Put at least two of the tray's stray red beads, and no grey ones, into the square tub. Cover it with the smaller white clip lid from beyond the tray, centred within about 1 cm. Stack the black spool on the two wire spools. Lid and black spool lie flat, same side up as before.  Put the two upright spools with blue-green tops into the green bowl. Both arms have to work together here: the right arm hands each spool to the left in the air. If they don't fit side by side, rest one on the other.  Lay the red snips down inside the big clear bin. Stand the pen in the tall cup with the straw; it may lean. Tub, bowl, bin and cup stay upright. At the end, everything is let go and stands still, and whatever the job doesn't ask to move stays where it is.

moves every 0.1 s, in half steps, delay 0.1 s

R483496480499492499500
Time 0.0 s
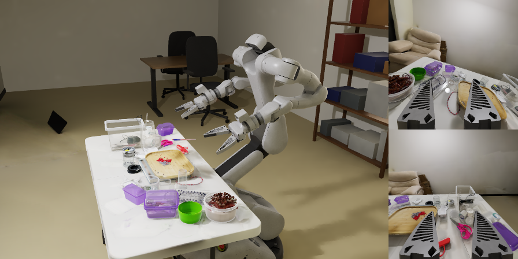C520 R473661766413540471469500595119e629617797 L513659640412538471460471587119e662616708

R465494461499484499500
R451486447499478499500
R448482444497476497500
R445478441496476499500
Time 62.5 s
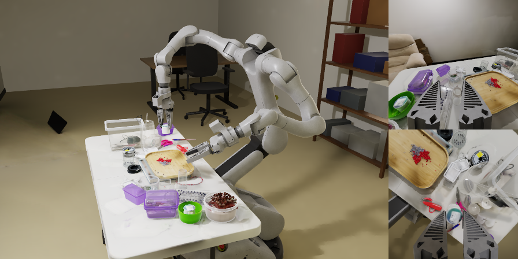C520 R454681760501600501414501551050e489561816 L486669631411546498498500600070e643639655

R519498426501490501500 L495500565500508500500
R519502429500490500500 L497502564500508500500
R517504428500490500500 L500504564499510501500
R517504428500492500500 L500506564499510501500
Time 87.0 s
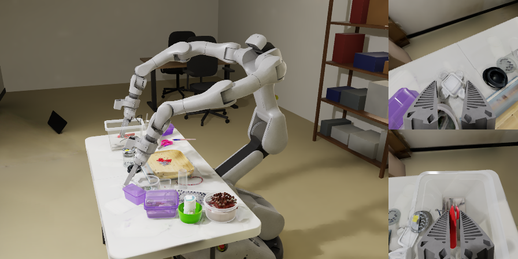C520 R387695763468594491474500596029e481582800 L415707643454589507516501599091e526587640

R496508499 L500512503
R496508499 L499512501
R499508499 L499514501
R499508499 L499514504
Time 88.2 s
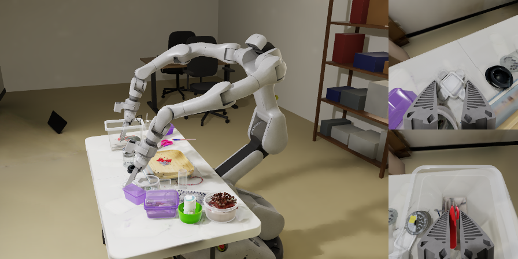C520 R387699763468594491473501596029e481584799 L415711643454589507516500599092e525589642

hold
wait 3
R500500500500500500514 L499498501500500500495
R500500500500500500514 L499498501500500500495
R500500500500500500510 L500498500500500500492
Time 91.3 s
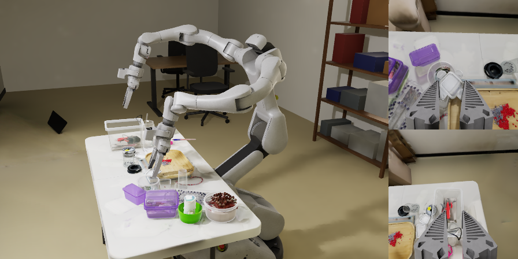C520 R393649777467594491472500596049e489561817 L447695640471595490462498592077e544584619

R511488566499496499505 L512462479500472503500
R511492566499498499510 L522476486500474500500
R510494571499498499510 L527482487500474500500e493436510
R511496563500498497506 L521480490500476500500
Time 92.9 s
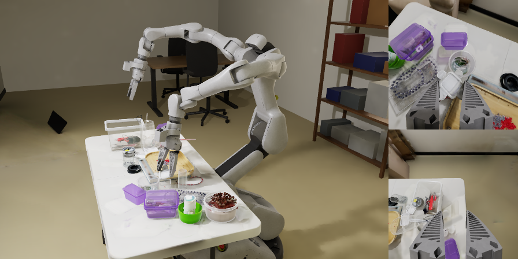C520 R396646806468594489467500594071e497559828 L461694636481596481429499570077e540562623

R500500506 L506502500e494488509
L504502499e493488510
L492492503
L494494503
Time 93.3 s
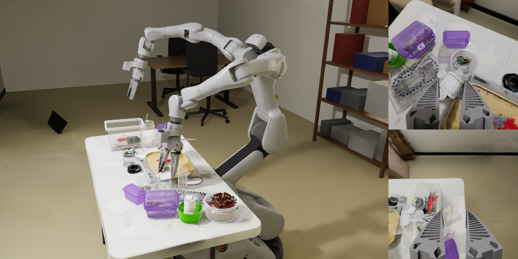C520 R396646807468594489467500594071e497559828 L462695636481596481429500570077e539561624

L497498500
hold
hold
L500504500
L499510501
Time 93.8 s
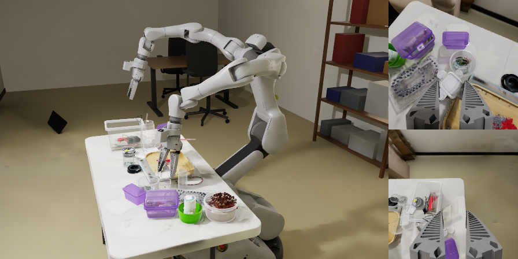C520 R396646807468594489467500594071e497559828 L462694636481596481428500570077e539561624

L497512500
L499516499
L501516499
L501516499
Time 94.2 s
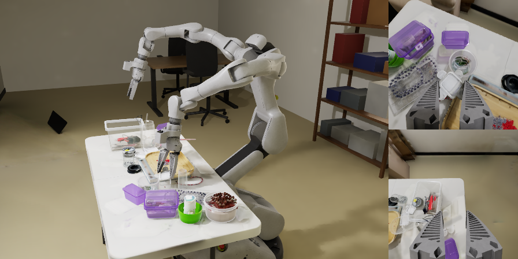C520 R396646807468594489467500594071e497559828 L461696637481596481428499570077e539562625

L500516497
L500518497
L500516497
L499514499e490502510
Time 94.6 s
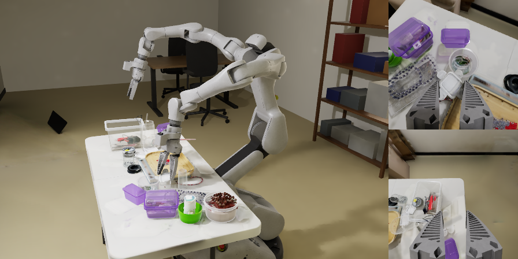C520 R396646807468594489467500594071e497559828 L461699636481596481428499570077e538563625

L494512497e489502511
L487504499
L489502500
L496504504
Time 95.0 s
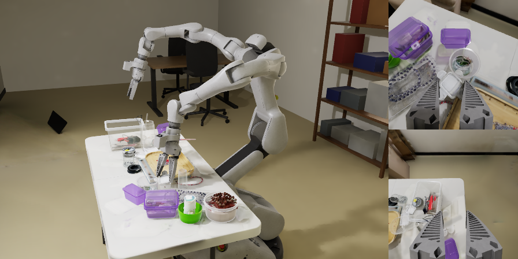C520 R396646807468594489467500594071e497559828 L459700635481596480428500570077e536564627

L500506506
L501504504
L501504504
L501504504
L500502503
L501502501
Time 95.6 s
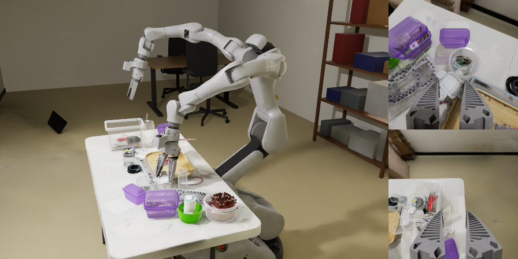C520 R396646807468594489467500594071e497559828 L459701636481596481428500570077e536564627

hold
hold
L500500500500500500514
L500500500500500500510
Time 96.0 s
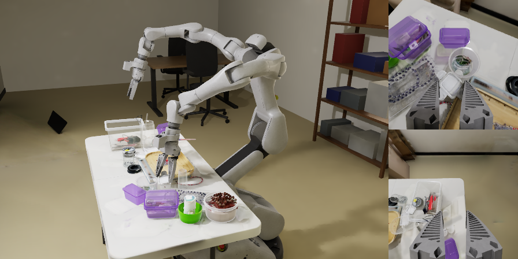C520 R396646807468594489467500594071e497559828 L459701636481596481428500570080e536564627

L500500500500500500506
hold
L501482501
L501466501
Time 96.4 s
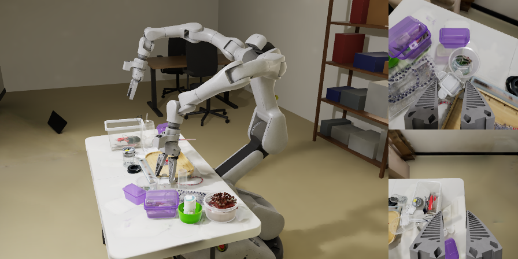C520 R396646807468594489467500594071e497559828 L460700636481596481429500570086e536563627

L496438504499502501500
L492418509499504501500
L476438530497514506500
L463466547496524510500
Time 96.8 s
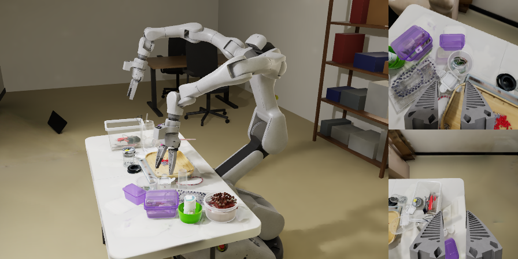C520 R396646807468594489467500594071e497559828 L458689639479596481431499573086e538558627

L458486560495528511500
L457490561495528511500
L456494560496528510500
L456498560496528510500
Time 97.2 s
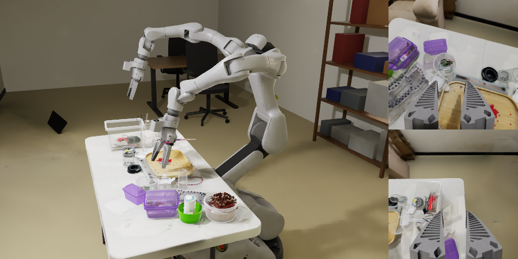C520 R396646807468594489467500594071e497559828 L449687651468593484447497585086e535557630

L456504557496526510500
L456510557496526510500
L454514556496528510500
L456516554496528510500
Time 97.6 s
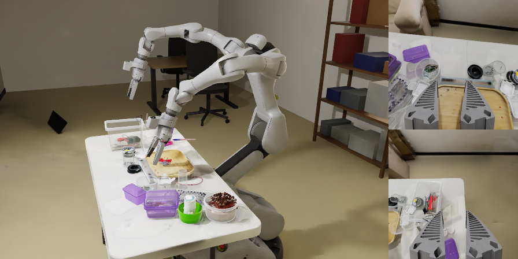C520 R396646807468594489467500594071e497559828 L439688663458590489465495593086e531558636

L457518553493526510500
L457520553493526510500e474514539
L456522554496528510500
L457520547496526510500
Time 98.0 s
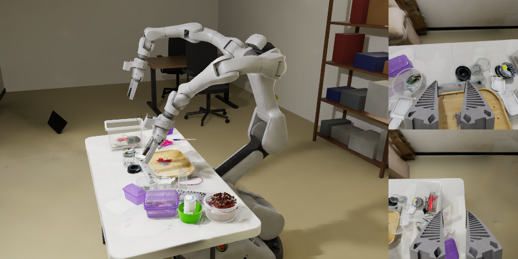C520 R396646807468594489467500594071e497559828 L430691674450586495484496599086e526561642

L464520540494522509500
L478514526496514504500
L485518513497512503500
L485524504497512506500
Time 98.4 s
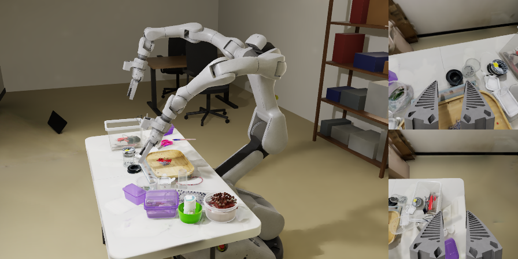C520 R396646807468594489467500594071e497559828 L424694680446584499496498600086e523565646

L489526503499512504500
L487518504499510504500
L490514502497506503500
L492512503497506503500
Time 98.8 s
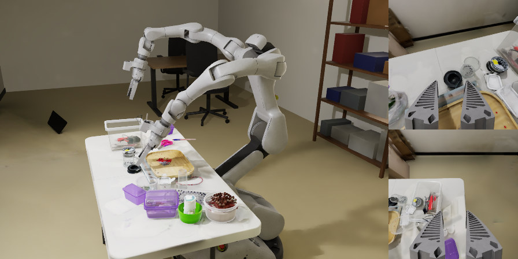C520 R396646807468594489467500594071e497559828 L422699680444583502502499600086e523568647

L492510503499506501500e500516497
L492510500500504503500e501516496
L494514497499504501500
L493510496497504503500
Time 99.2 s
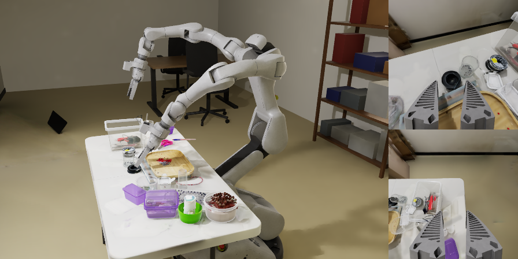C520 R396646807468594489467500594071e497559828 L421701681443582504506500600086e522570648

L494504500
hold
hold
L496498499
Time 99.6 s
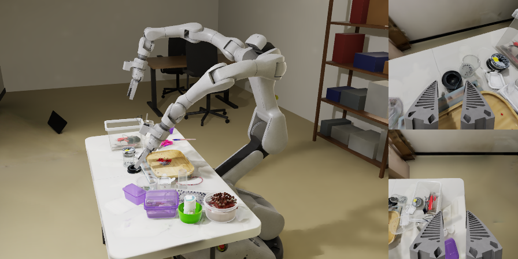C520 R396646807468594489467500594071e497559828 L420701681442582504507501600086e522571648

L496498499
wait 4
L496504499
L493506499
L493510499
L493510499
